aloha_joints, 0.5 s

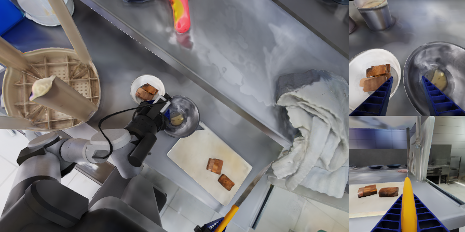R joints 54 -22 26 -103 -29 -67 -109, 152 -288 76, 97 -20 17, -20 -98 0, 19. L joints -10 33 -27 -147 -5 92 50, 382 177 107, 79 -1 -62, -4 -100 -4, 56. Camera 213 147 760, 24 -5 -97, 56 -81 18
[-0.173, 0.571, -0.469, -2.570, -0.079, 1.610, 0.874, 0.55, 0.938, -0.383, 0.459, -1.790, -0.503, -1.161, -1.907, 0.18]

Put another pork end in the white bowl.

[-0.244, 0.510, -0.568, -2.580, -0.056, 1.653, 0.988, 0.54, 0.938, -0.383, 0.459, -1.790, -0.503, -1.161, -1.907, 0.00]
